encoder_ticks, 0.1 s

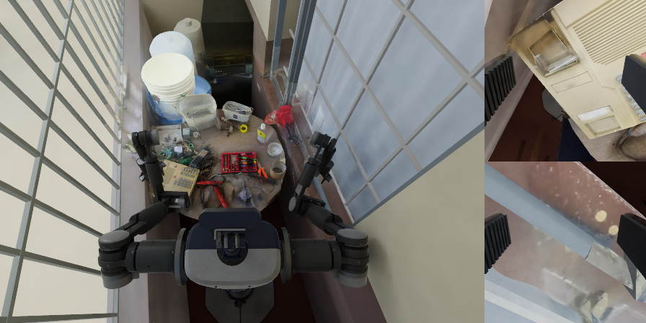R joints -56 100 109 -104 153 -130 13, 462 -428 116, 2 -3 -100, 67 74 -1, 74. L joints -129 -105 89 -103 23 146 -32, 447 426 153, -7 3 -100, 67 -74 -7, 74. Camera -151 -33 1369, 50 0 -87, -1 -100 -1
1415,3183,3289,867,3790,565,2197,74,576,858,3058,872,2314,3707,1686,74

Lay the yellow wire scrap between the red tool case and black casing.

1415,3183,3289,867,3790,565,2197,74,575,857,3063,877,2308,3704,1686,74
